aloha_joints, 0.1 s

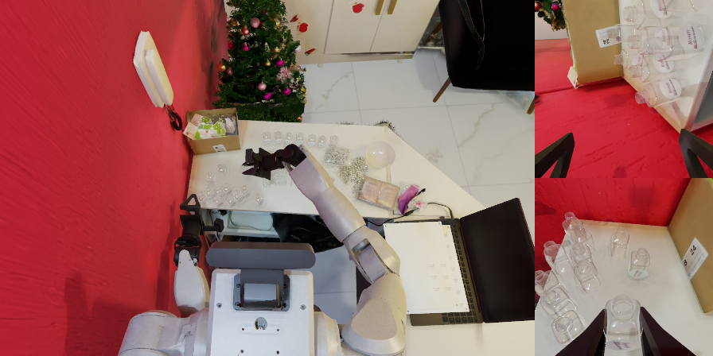R joints -31 -20 44 79 -3 -17 60, 592 95 93, 0 83 -56, 100 3 5, 27. L joints -29 -10 10 -125 -94 -12 27, 444 260 100, 92 4 -39, -39 -1 -92, 90. Camera 20 -21 1372, 39 3 -92, 4 -100 -1
[-0.509, -0.182, 0.169, -2.175, -1.638, -0.207, 0.464, 1.00, -0.546, -0.353, 0.765, 1.383, -0.059, -0.296, 1.052, 0.31]

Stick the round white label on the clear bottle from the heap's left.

[-0.509, -0.182, 0.169, -2.175, -1.638, -0.207, 0.464, 0.99, -0.502, -0.260, 0.702, 1.241, -0.161, -0.141, 1.023, 0.27]
